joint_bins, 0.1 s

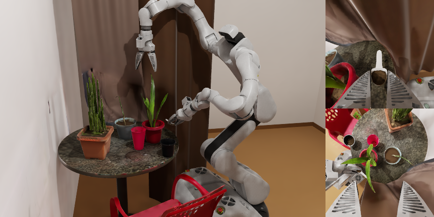R joints 107 -21 -149 -91 91 -70 56, 457 -232 454, 1 -2 -100, 72 -69 2, 119. L joints 10 51 86 -144 -23 50 1, 309 -141 101, 28 -69 -66, -93 -3 -36, 44. Camera 1030 1619 895, -33 -88 -34, -94 35 0

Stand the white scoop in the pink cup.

128 128 128 128 128 128 128 253 116 136 135 125 140 121 113 77
